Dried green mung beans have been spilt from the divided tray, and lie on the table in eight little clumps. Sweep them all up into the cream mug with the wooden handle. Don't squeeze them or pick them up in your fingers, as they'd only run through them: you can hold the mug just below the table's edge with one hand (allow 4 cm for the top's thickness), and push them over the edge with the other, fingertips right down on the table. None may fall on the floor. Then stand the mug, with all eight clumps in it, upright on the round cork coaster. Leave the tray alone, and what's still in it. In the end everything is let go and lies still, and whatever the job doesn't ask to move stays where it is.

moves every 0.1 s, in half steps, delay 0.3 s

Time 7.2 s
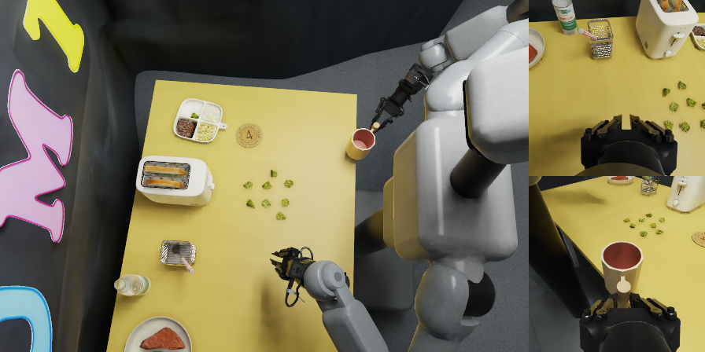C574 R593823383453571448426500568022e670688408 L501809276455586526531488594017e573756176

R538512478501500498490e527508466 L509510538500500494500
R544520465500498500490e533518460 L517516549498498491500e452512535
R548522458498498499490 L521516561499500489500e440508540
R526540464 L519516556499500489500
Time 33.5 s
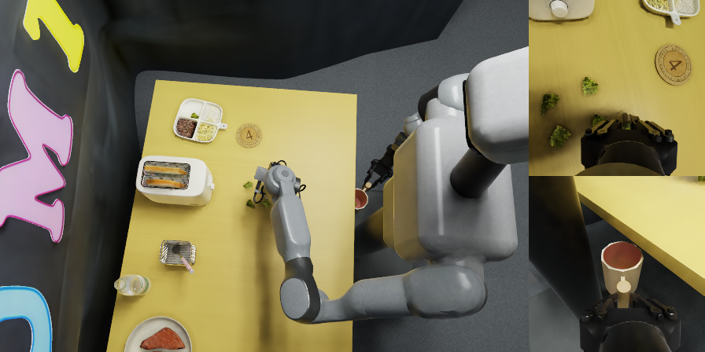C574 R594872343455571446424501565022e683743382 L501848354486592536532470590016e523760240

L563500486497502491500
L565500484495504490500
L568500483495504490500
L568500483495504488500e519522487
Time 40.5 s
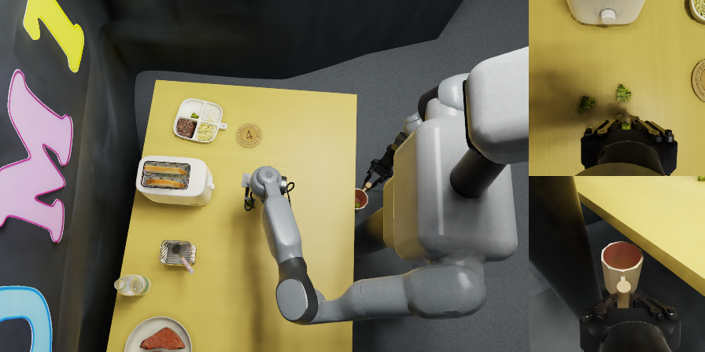C574 R594872343455571446424501565022e683743382 L493848342489597522516480597016e521757240

L562500494500502494500
L567500493498502491500
L568500496498502491500e518524489
L566500495500502492500e519524487
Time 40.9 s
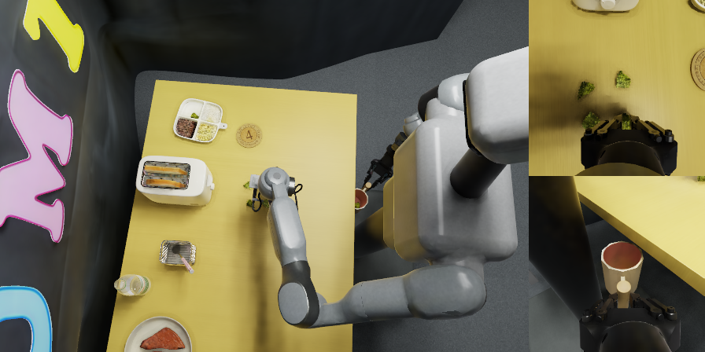C574 R594872343455571446424501565022e683743382 L501848341491597522515480597016e522758238

L568500496500502492500
L567500493498502491500
L569500494499504489500
L567500493499502489500
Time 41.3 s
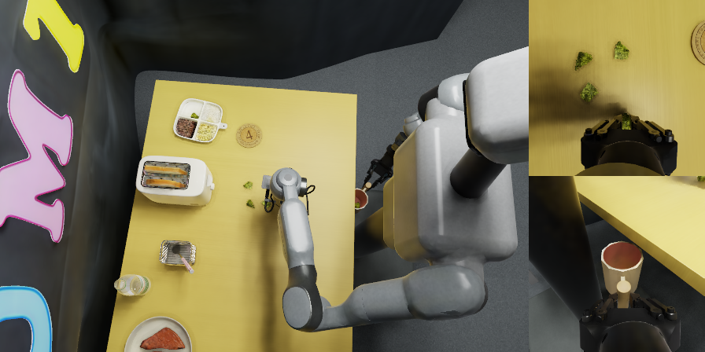C574 R594872343455571446424501565022e683743382 L514849340497598521516480597016e525762235

L565500493498502491500
L567500493498502491500
L567500493498502491500
L567500491498502491500
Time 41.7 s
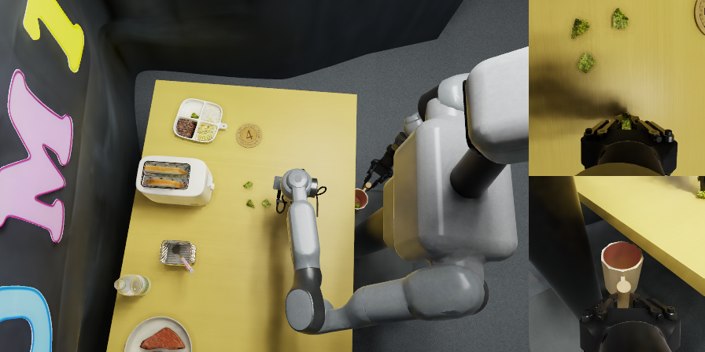C574 R594872343455571446424501565022e683743382 L527849339504598520516480597016e527764234

L567498491499502489500
L567498491499502489500e501500496
L565500493498502491500e501500498
L564500494500504492500
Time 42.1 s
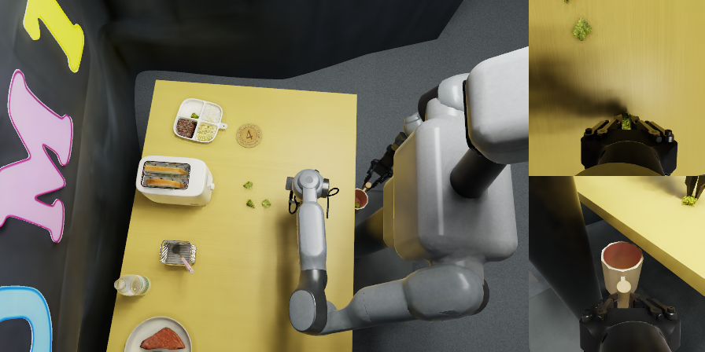C574 R594872343455571446424501565022e683743382 L540849337510598518516480597016e529766233

L567500493498502491500
L567500491498502491500
L569498494498502491500
L569498492499502489500
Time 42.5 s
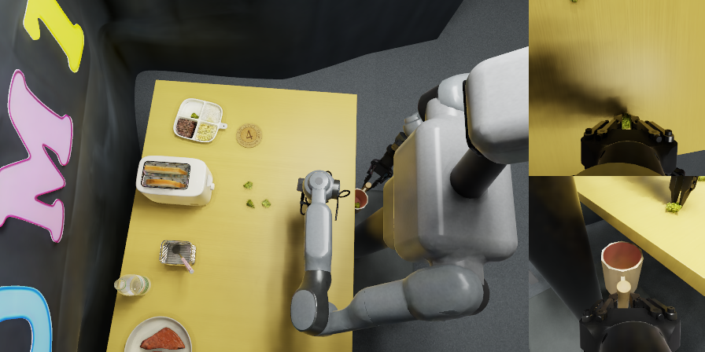C574 R594872343455571446424501565022e683743382 L553849336517597517516480597016e530767232

L569498494499502489500
L567500493498502491500e505508504
L567500493498502491500e506508506
L560498495500504492500
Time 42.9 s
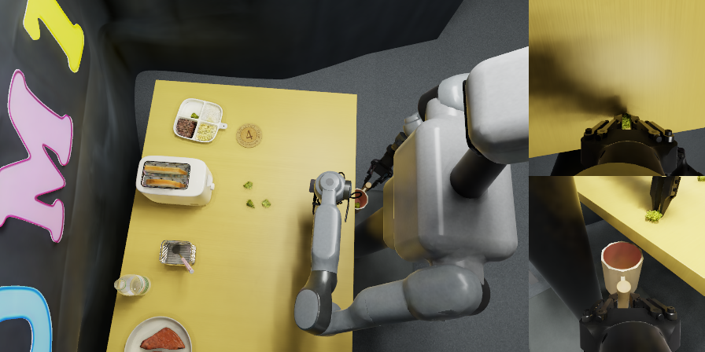C574 R594872343455571446424501565022e683743382 L566849334524596516516480597016e532770232

L552498495500502494500
L530492499
L513488500
L474478503501498502500
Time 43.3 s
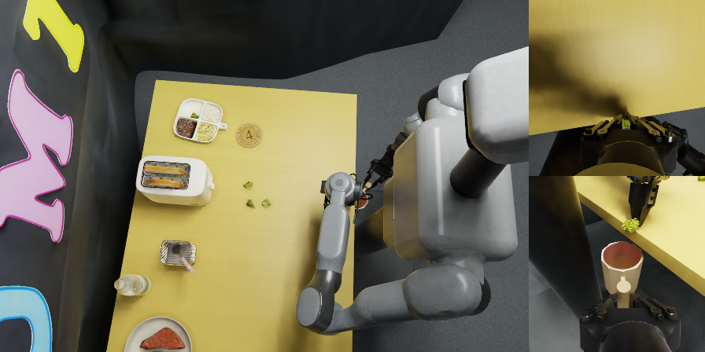C574 R594872343455571446424501565022e683743382 L578849332530594515516480597016e534772233

L443470503501496504500
L436472504501496504500
L437486500502494509500
L429498493501492511500
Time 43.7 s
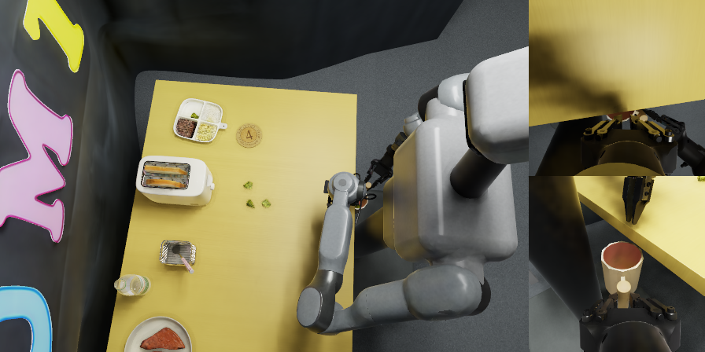C574 R594872343455571446424501565022e683743382 L576845332529594515515480597016e533771232

L423500491500490513500e483472480
L444498498502492509500e485476489
L445500496502492509500
L435502493499492510500
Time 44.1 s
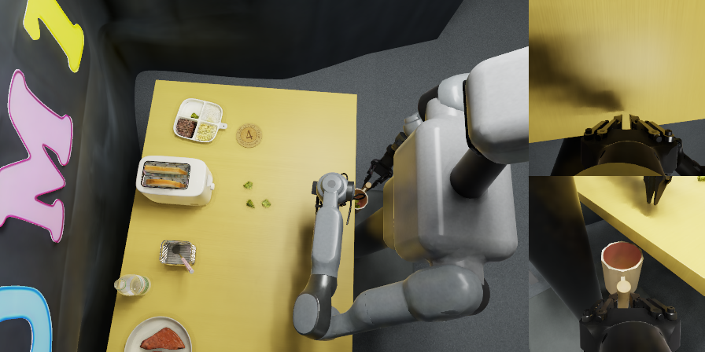C574 R594872343455571446424501565022e683743382 L565843331524596516513480597016e531767230

L421502493500490513500
L442500497502492509500
L445500494500492508500
L434498497501492511500
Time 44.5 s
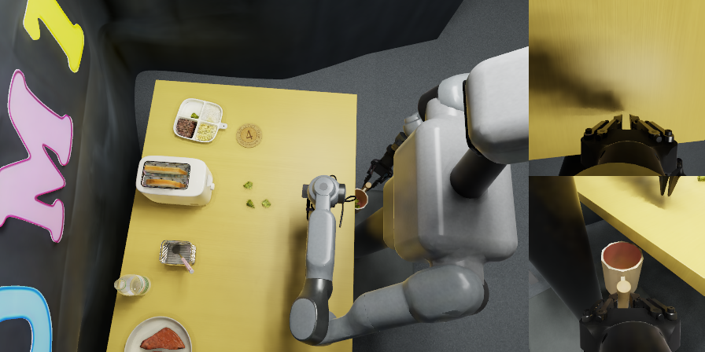C574 R594872343455571446424501565022e683743382 L553843330517597518509481598016e528763227

L418498494502490513500
L443500495502492509500
L445500496500494506500
L432500496502492509500
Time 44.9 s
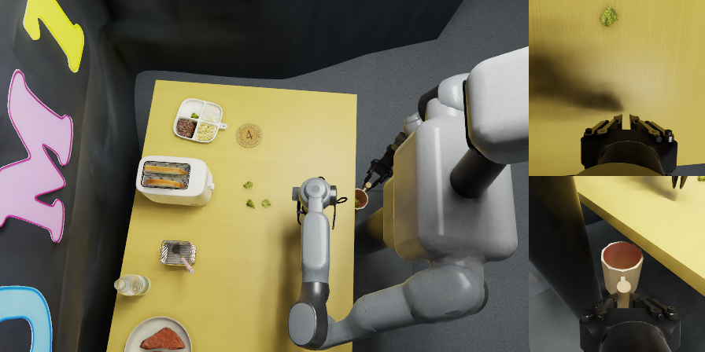C574 R594872343455571446424501565022e683743382 L541843329509598519505481598016e527761225

L417498491500488513500
L444500493500492508500
L445498496502494509500
L439500496501492511500
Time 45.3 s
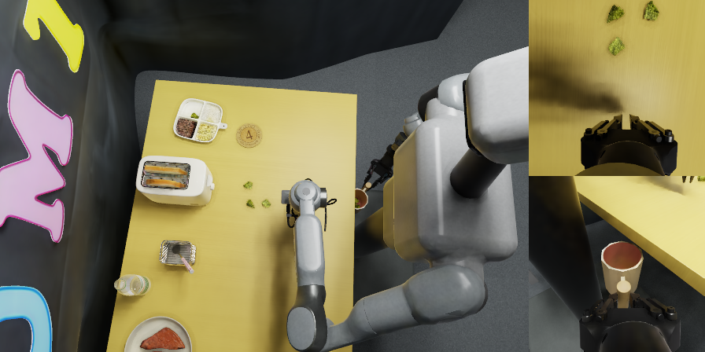C574 R594872343455571446424501565022e683743382 L529843328503598519501481598016e526759223

L437498493501492511500
L449498497502494507500
L466498496501496504500
L457484495
